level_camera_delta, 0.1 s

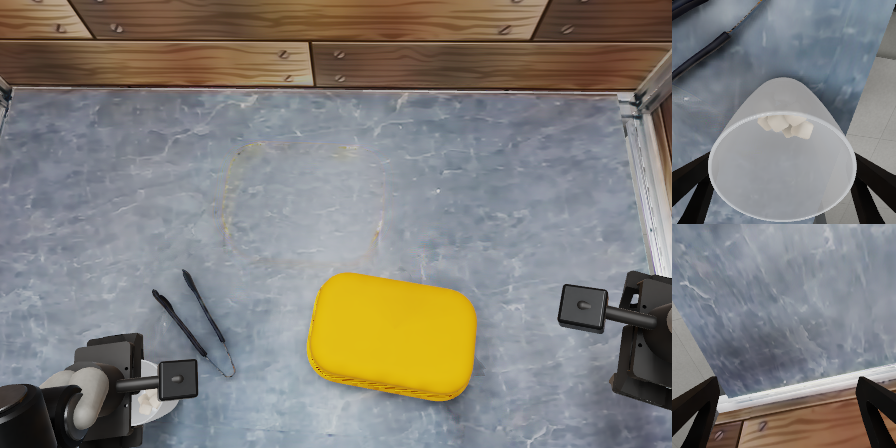R 318 606 63, -1 100 0, 30 0 95, 87. L -281 675 11, 1 100 -1, 13 -1 -99, 81. Camera 777, -3 94 33, 100 3 0

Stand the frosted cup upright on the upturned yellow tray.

R500500500500500500501 L495461501501499501496
